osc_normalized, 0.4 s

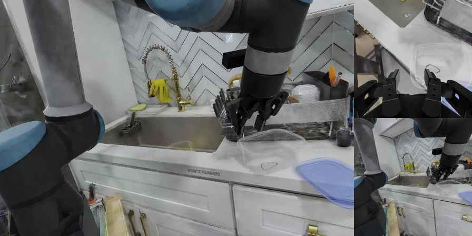R 484 -149 137, 6 41 -91, 99 -16 0, 43. Camera 190 -485 320, 32 90 -30, 90 -39 -18

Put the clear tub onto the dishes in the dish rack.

[0.022, 0.149, -0.279, 0.016, -0.009, 0.016, 0.00]
